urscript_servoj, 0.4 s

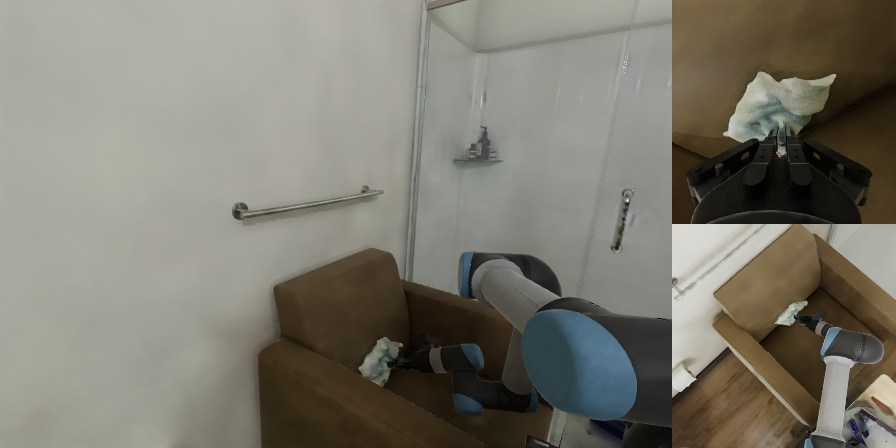R joints -238 8 74 -209 -35 -8, 626 -366 -299, 88 14 -46, -16 -81 -56, 10. Camera 150 542 448, 62 -75 -23, -77 -64 2
servoj([-4.1504, 0.1397, 1.2835, -3.6477, -0.6064, -0.1357])
rq_move(226)

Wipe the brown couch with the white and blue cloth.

servoj([-4.1546, 0.1620, 1.2623, -3.6427, -0.5971, -0.1118])
rq_move(255)
